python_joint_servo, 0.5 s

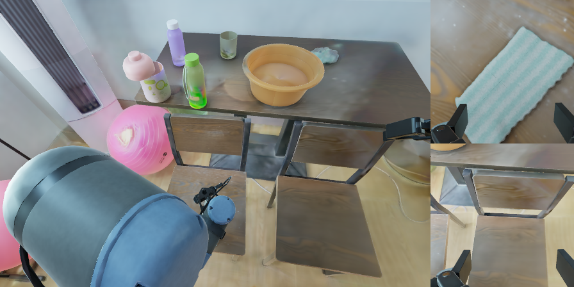R joints -73 -53 -113 -78 81 15, 367 -372 567, 46 -3 -89, -2 -100 2, 87. L joints -117 -117 -143 -5 103 -63, 313 56 69, 19 15 -97, 59 -81 -1, 88. Camera 74 -9 923, 58 8 -81, 9 -100 -4
right.servo_j([-1.277, -0.931, -1.968, -1.356, 1.415, 0.255])
right.gripper.move(0.087)
left.servo_j([-2.039, -2.038, -2.489, -0.084, 1.794, -1.107])
left.gripper.move(0.088)

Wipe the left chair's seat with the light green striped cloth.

left.servo_j([-2.071, -2.149, -2.374, -0.234, 1.884, -1.618])
